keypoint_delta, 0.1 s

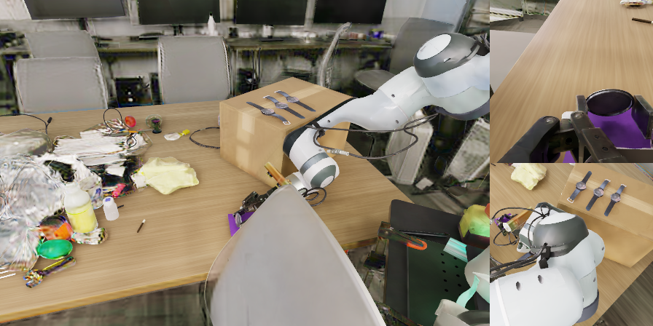R 3 667 683, -86 36 -36, -39 0 92, 41. Camera 700, 2 55 83, 100 -3 0

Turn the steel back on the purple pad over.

R502502510482498539513498466
